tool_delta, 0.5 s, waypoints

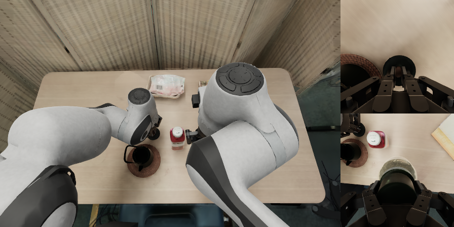R 96 569 170, 0 100 0, 99 0 10, 61. L -104 844 298, 1 100 -1, 68 0 74, 11. Camera 901, -2 91 42, 100 3 0

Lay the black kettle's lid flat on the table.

R500500500500500500460 L508505517500501500489
